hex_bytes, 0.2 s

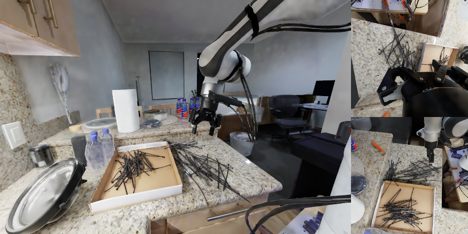R 113 211 497, -22 96 -15, -90 -26 -35, 88. Camera 416, -1 25 97, 100 3 0

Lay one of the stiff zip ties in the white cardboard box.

8557D686082D7CE89673C
